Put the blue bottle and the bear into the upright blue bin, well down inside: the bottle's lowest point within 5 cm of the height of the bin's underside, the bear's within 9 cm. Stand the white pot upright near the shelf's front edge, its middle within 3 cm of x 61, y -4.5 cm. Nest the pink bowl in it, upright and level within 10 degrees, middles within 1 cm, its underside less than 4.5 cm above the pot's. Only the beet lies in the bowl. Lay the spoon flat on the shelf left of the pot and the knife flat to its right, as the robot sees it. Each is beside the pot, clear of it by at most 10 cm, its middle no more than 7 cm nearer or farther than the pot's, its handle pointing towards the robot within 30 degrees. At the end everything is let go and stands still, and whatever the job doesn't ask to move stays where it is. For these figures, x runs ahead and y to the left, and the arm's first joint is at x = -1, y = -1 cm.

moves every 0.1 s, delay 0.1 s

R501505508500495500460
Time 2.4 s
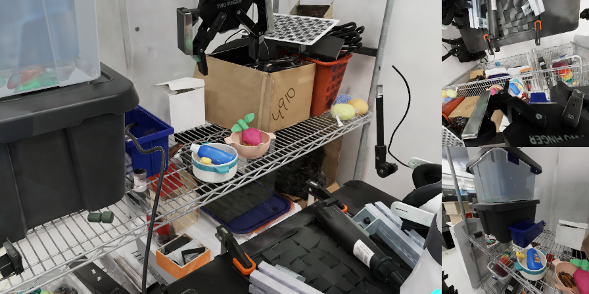C528 R503546398508598519411516457089e589452313

R502511516499490500460
R504523533498480500460
R506533548497472499460
R508544563496464499460
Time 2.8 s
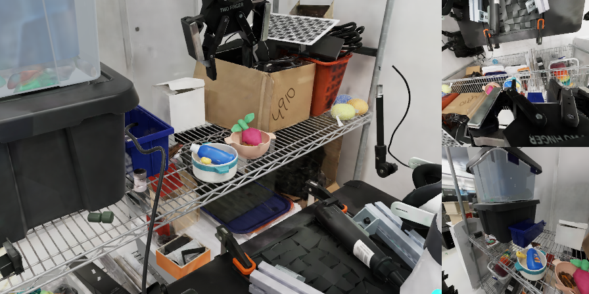C528 R504548402505598519416515448062e589451315

R509551571495458498466
R508555577495455498476
R508557579495453497486
R506556581496452497495
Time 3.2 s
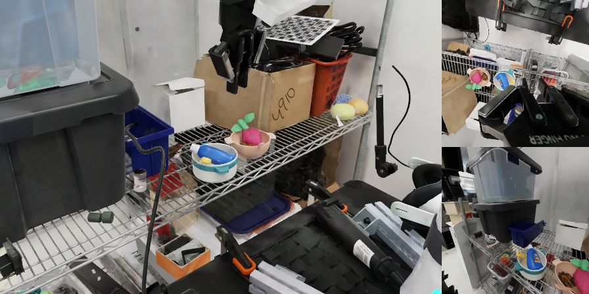C528 R508562420498599516443512418025e582448330

R503555583496452497500
R501555583496452498500
R499555584495453499500
R499556585495453500500
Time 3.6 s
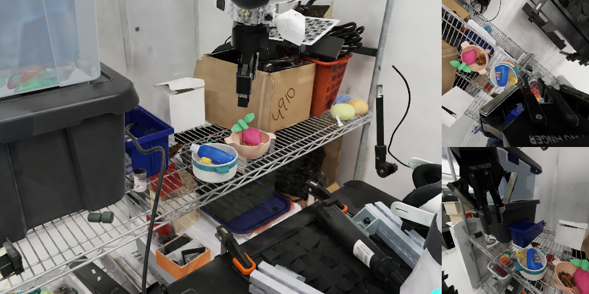C528 R512577441495599510488509401023e571450352

R500556587495453500500
R501557588495452500500
R501558587495452500500
R499553578494456500500
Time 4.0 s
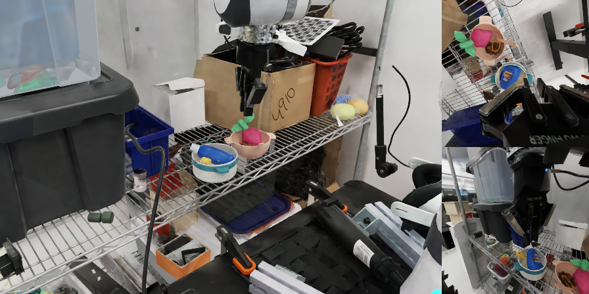C528 R515592463494600503535505406023e561459374

R496548571493461501500
R494536556494470502500
R493526545495476502500
R493515529497485501500
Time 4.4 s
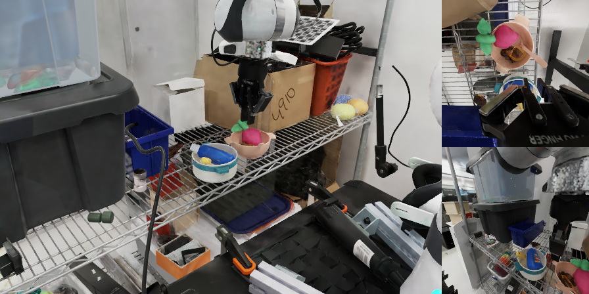C528 R517606481495600496566501425023e557473392

R494506518498491501500
R495500510499495500500
R497497506499496500500
R498497505498497500500
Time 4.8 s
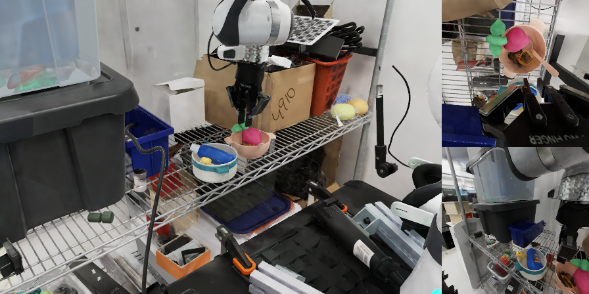C528 R516609485494600495572501430023e556478397

R500497504498497500500
R500498505
R501500504
R500502502
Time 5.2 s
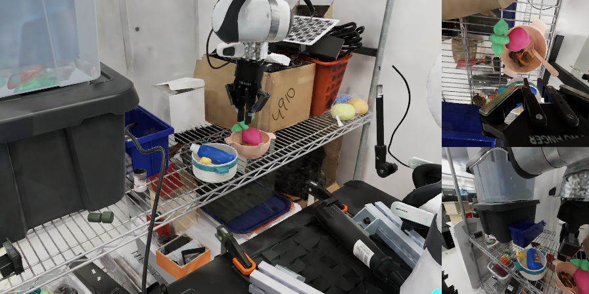C528 R516608486494600494573500432023e557479397

R499502500
R499501499
hold
hold
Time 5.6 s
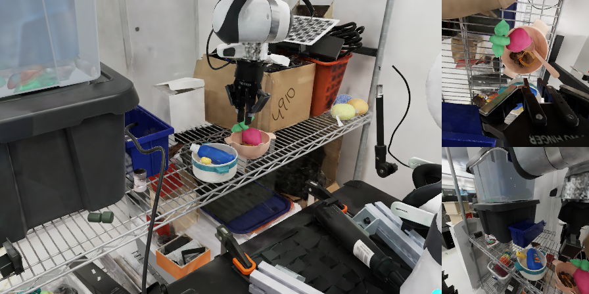C528 R516609487494600493574499432023e557480398

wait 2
R500507501502500499500
R500515503503500498500
R500532507506500497500
R498547511509500496500
R497555512509501496500
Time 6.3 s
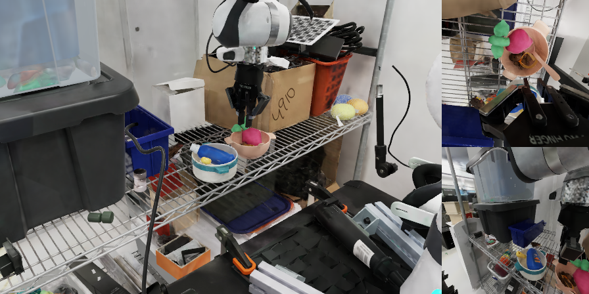C528 R516612487496600494575499434023e556481399

R497557511508501497500
R498545510506502498500
R498533511505502498500
R499519511505502498500
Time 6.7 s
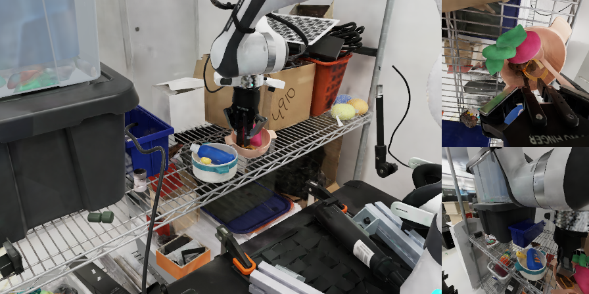C528 R515627488498600498576500435023e554489403

R500511510505502499500
R499504509504503499500
R500502507504503499500
R500501507504503499500
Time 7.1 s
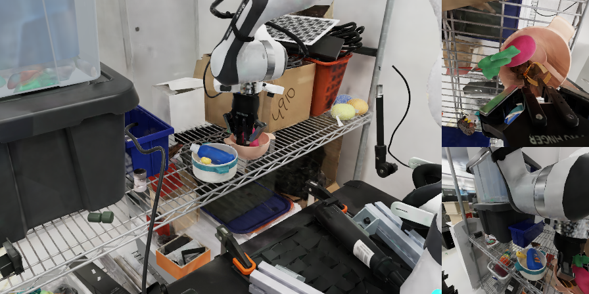C528 R515630489498600499576501435023e553492405

R500502506504502499500
R500502504503502499500
R500502502
hold
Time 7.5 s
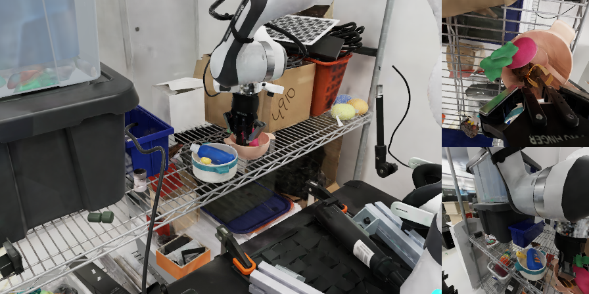C528 R515630490499600502575502433023e552492404

hold
hold
hold
hold
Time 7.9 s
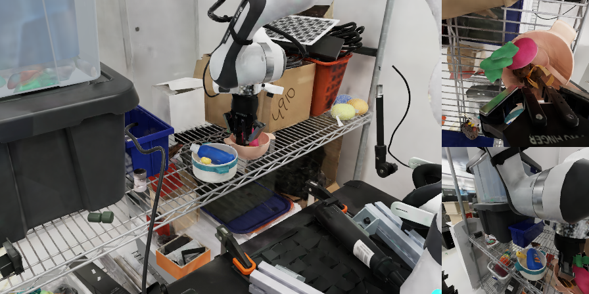C528 R515631491499600502574502433023e551492404

hold
hold
R500499499500500500477
R500499499500500500477
R500499499500500500480
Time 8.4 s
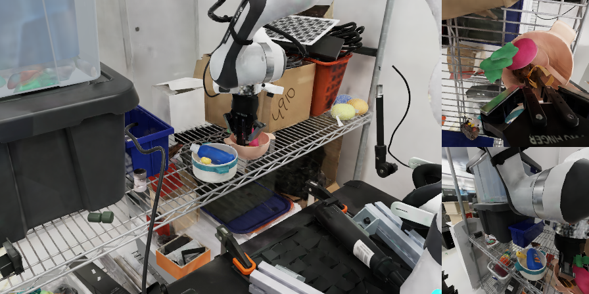C528 R515631491499600503574502433015e551492404

R500499499500500500490
R500499499500500500494
hold
R499490494
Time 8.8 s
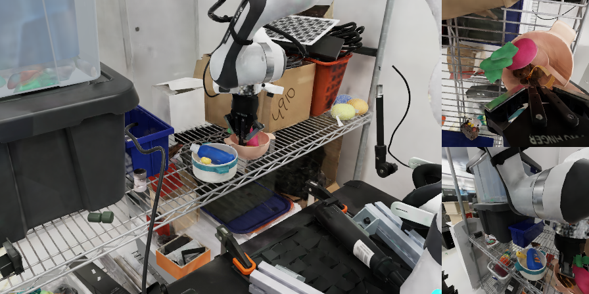C528 R515631491499600503574502433004e552492404

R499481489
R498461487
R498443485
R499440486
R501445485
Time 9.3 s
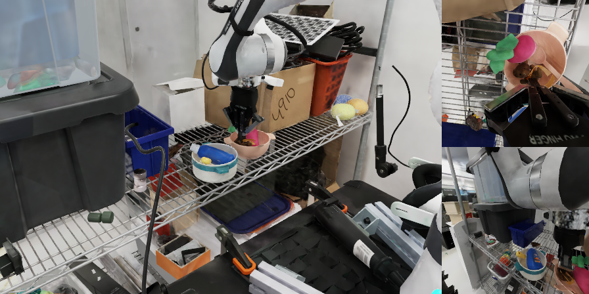C528 R514623490499600505574504433003e552487401

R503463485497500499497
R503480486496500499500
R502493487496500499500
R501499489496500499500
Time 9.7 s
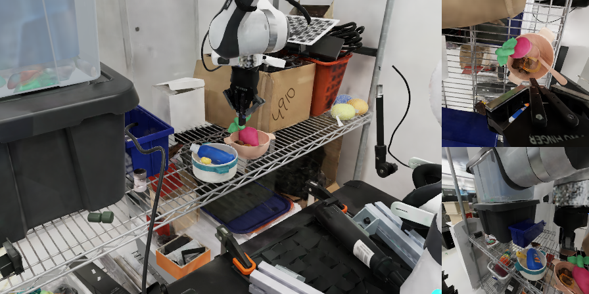C528 R515611489499600505574504433000e554479397

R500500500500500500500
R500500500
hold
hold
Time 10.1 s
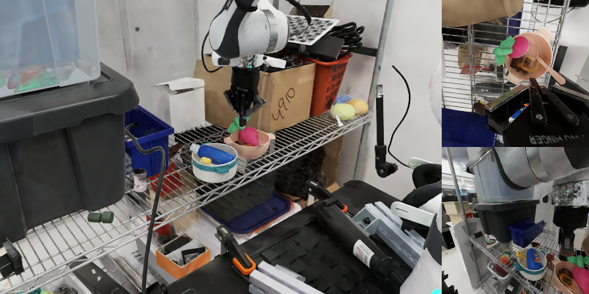C528 R515612489499600505574504433000e554479397

hold
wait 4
R499502504501495499524
R499505507501490498524
R499510512502481495521
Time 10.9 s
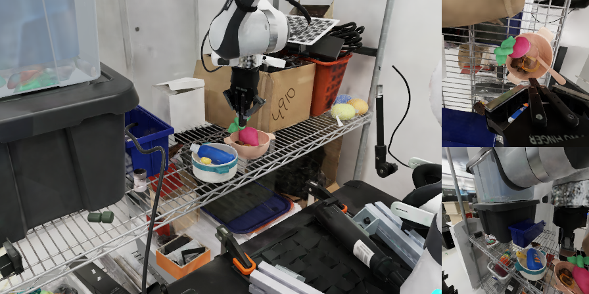C528 R515611489500600505575504434008e554479397

R498515518503474493512
R497520524504470492500
R495523528504468492500
R494525527503472493500
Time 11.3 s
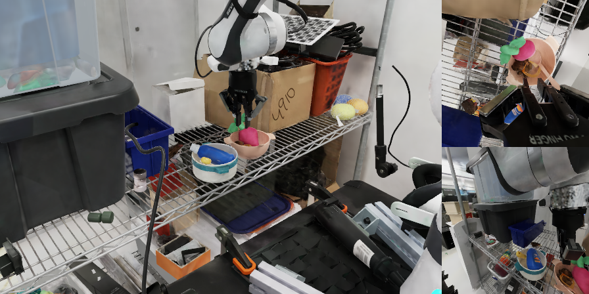C528 R515613491505600509586500449025e554481397

R494526524502476494500
R495527519501483496500
R495528515501489498500
R496526512500494499500
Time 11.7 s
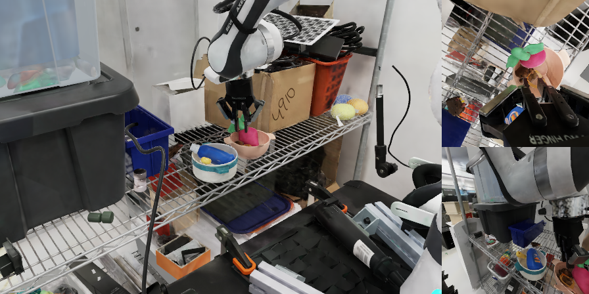C528 R515619495509599513596495472025e552487401

R496524510500496500500
R497517510500496500500
R497511510500497500500
R498507510500497500500
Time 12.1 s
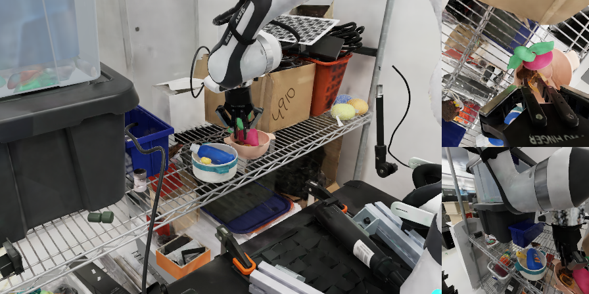C528 R514625496509599513596495474025e551490403

R498505509
R499505509
R499505508
R499505507
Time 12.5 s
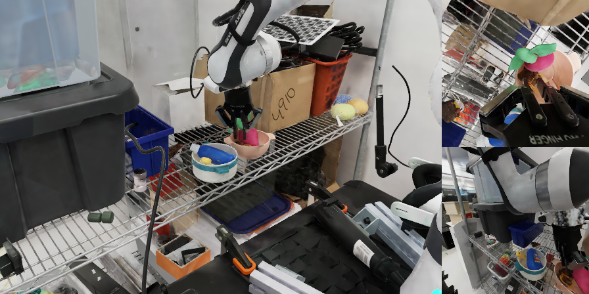C528 R514625497508599514597495475025e551491403

R500505504
R500503502
hold
hold
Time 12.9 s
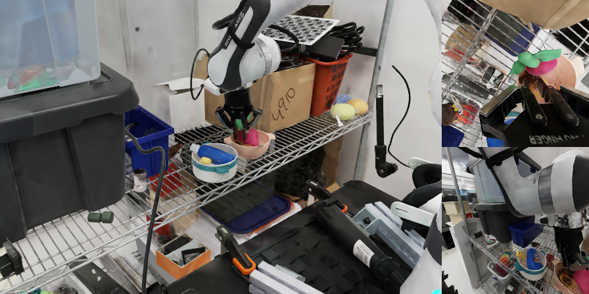C528 R514627498508599514597495476025e551493404

R500498498
R500498497
R500498497
R500498497
R500498497
R500498497
R500498497
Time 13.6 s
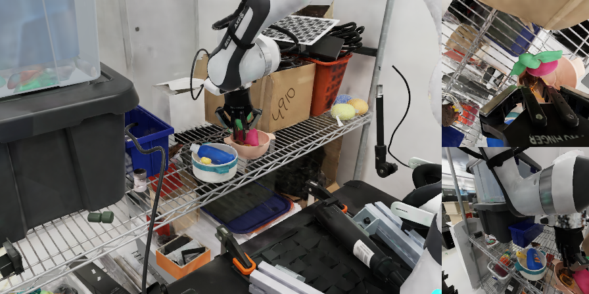C528 R514627499508599514597495476025e551493405

R500498498
R500498498
R500498498
R500498499
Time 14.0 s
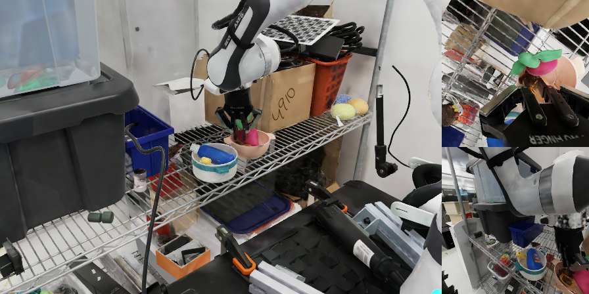C528 R514627498508599513597495476025e551493405

R500498499
hold
hold
hold
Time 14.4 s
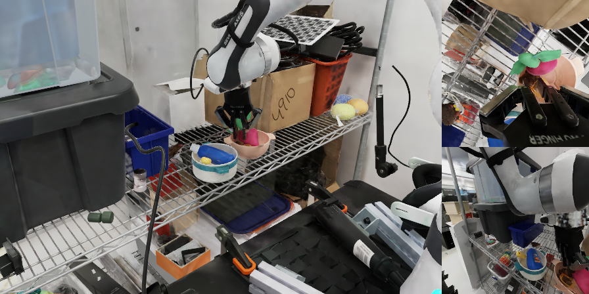C528 R514626498508599513597495476025e551493404

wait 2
R501504498
R501507498
R501507498
R501509498
R502510499
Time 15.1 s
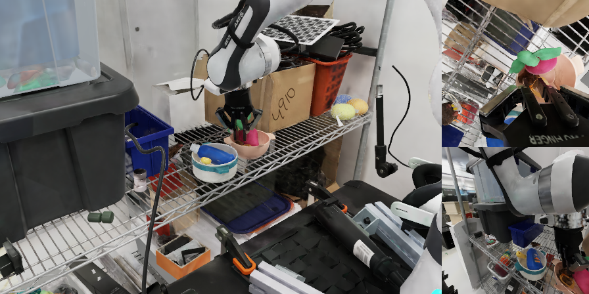C528 R514627497509599513597495476025e551493404

R501509500
R502510501
R503511502
R505512502
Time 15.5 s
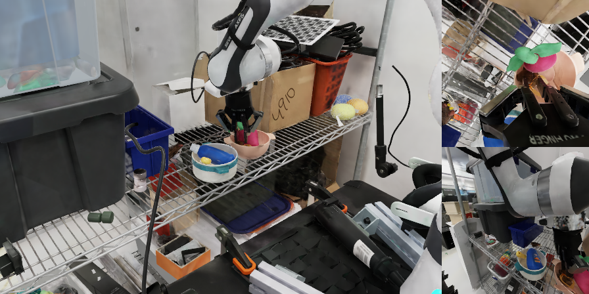C528 R515628496509599512597494476025e551493404

R506512502
R505511504503500501500
R504509506503500501500
R503507508504500501500
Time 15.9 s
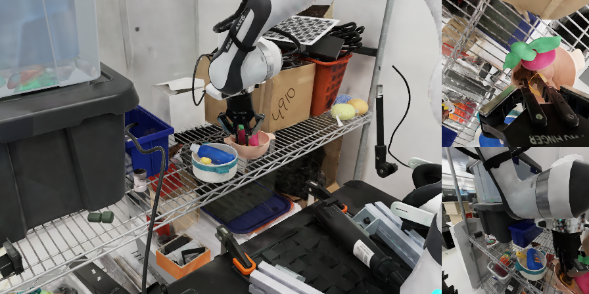C528 R516630494509599511597493476025e551493404

R502506509504500501500
R502506509504500501500
R502506508503500501500
R502506507
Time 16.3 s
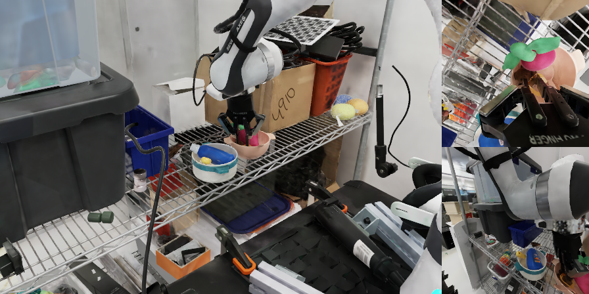C528 R516630495509599512597494476025e551493405

R501505505
R500503504
R500501503
R499500503
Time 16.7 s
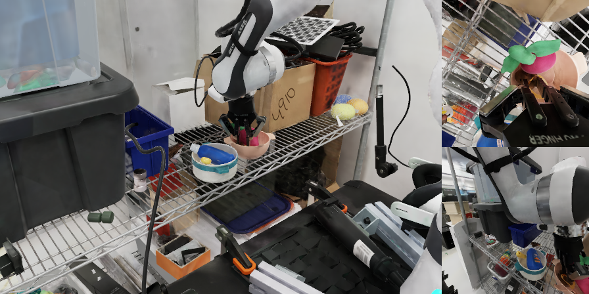C528 R517631496508599513597495476025e551494405

R499499502
R499499502
R499500502
hold
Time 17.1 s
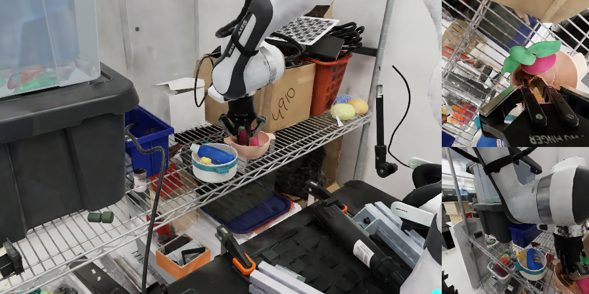C528 R517631496508599513597495476025e551494405

hold
hold
hold
hold
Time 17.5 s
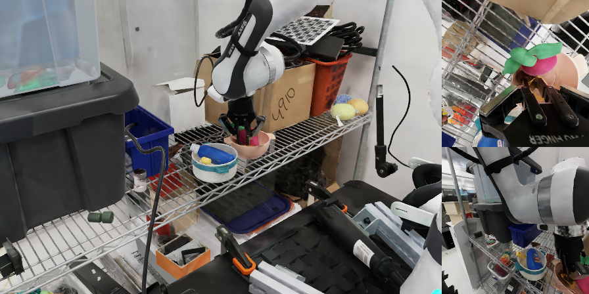C528 R516631497508599514597495476025e551494405

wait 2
R500492497
R499485496
R497475491499502500500
R496466485498504501500
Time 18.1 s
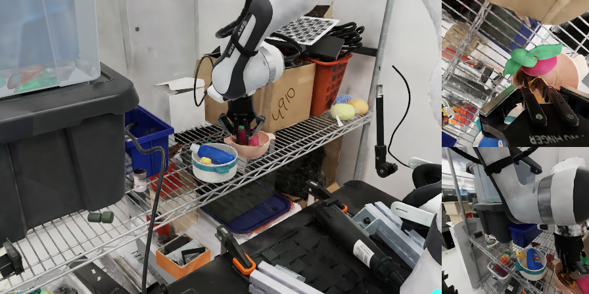C528 R516631497508599514597496476025e551494405

R498464481494511503500
R500466477491518506500
R502470474487525509500
R502474474486529511500
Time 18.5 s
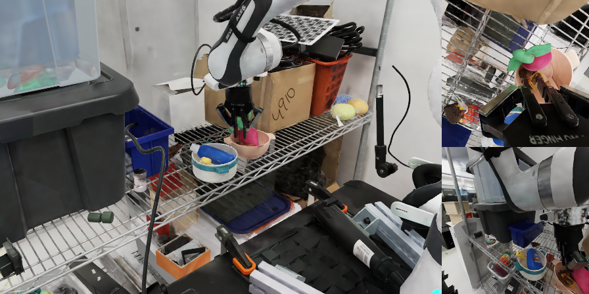C528 R514623496507599510594497465025e553490404

R501479476487526510500
R499482479489522509500
R497487482492514506500
R496490484494508504500
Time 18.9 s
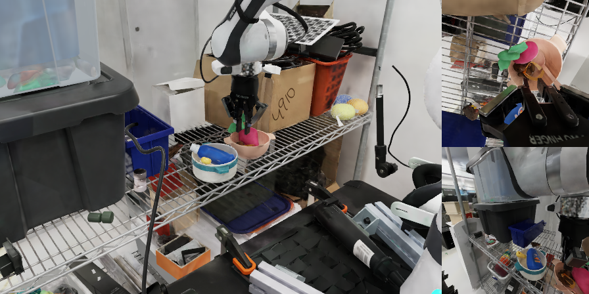C528 R516619493500600500583500445025e557487403

R495492486496504503500
R495493487497502502500
R496493488497501502500
R498493488497501502500
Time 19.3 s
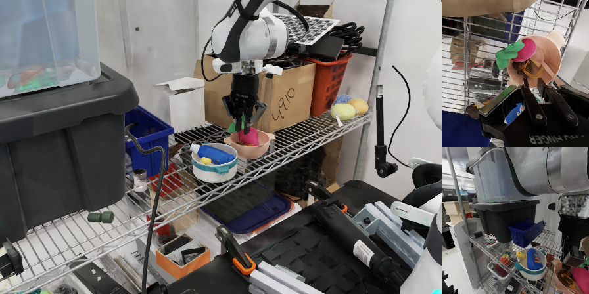C528 R515618492499600498580500440025e557487403

R499493490498501502500
R500494492
R501496494
R501499496
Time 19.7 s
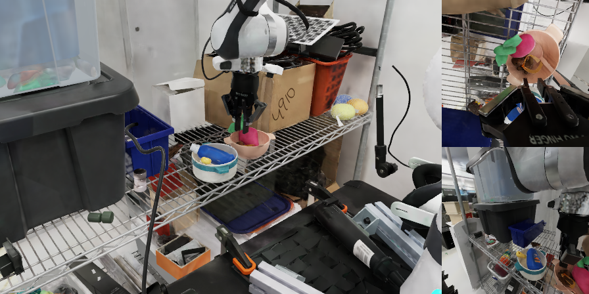C528 R514617490497600496579500438025e558486403

R501501498
hold
R500502502
R500501503
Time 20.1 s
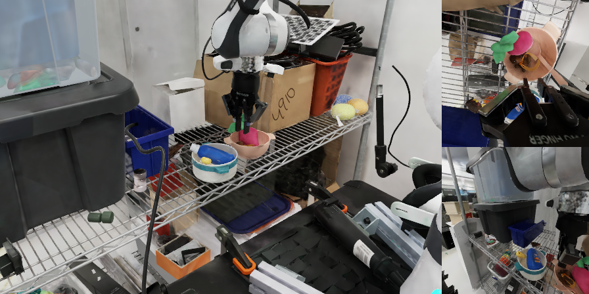C528 R515616488497600495579500439025e558484402

R500501503
R500501503
R500501503
R500501503
R500501503
R499501503
R499501503
R499501503
R499501503
R499501502
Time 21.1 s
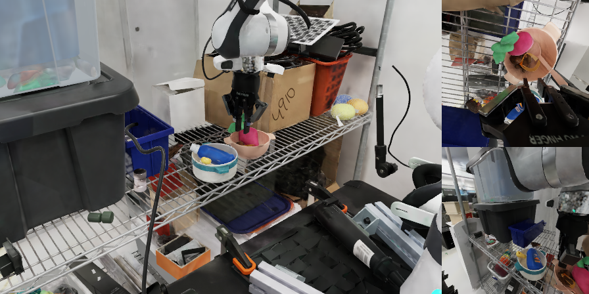C528 R515616488497600496579500439025e558484402

R499501502
hold
R499506502502504501494
R499510503505509502494
R500518504509516503500
R501524501512521504500
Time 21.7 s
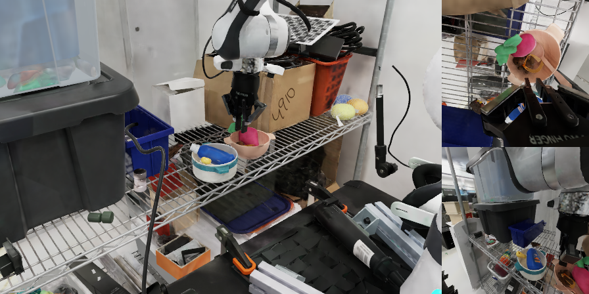C528 R514617490494600499577504436018e558485402

R501527499511521503500
R500528496509519502500
R498526496506513501500
R497525498503508500500
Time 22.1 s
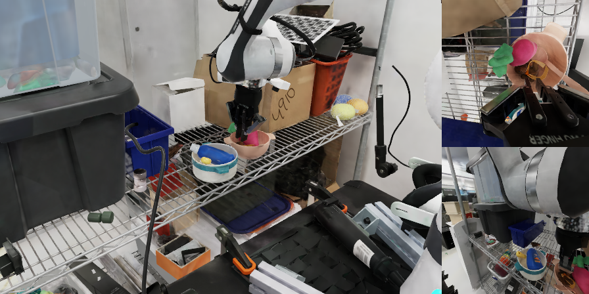C528 R514625492491599511564515425018e556487403

R498520499502505500500
R498517501501504500500
R498511502501503499500
R497506502
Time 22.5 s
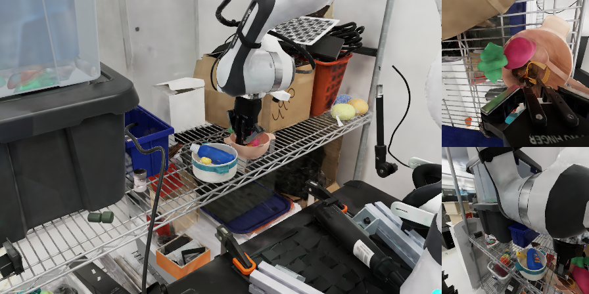C528 R514630491491599514561516423018e555490404

R497503502
R497502502
R497502501
R497502500
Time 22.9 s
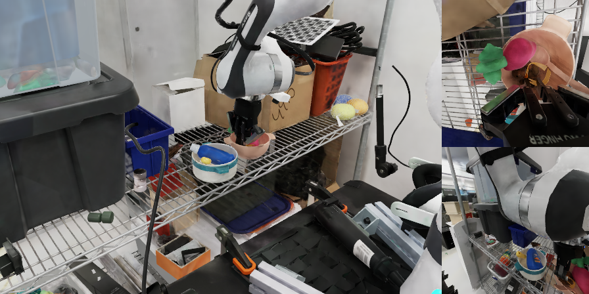C528 R514631492491599514561516422018e554490404

R498502500
hold
hold
R502500501
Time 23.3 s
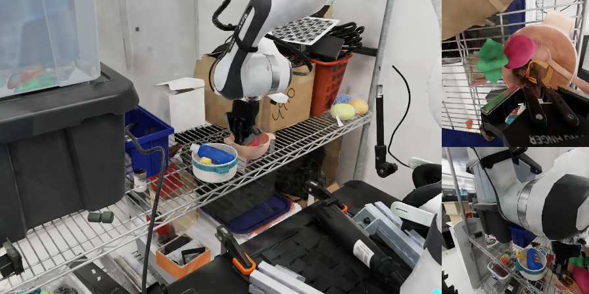C528 R513632491492599514560516421018e553491404

hold
hold
hold
hold
R500500500500499500482
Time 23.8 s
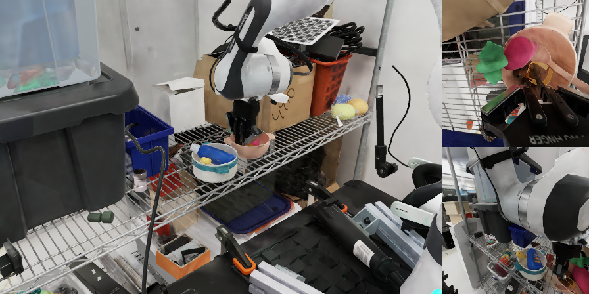C528 R513632492492599514560516421018e553491404

R500500500500499500482
R500500500500500500485
R500500500500500501493
R500500500500500501495
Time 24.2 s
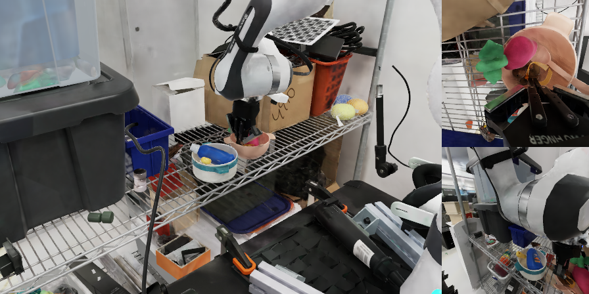C528 R513632492492599514560516422005e553491404

hold
hold
hold
hold
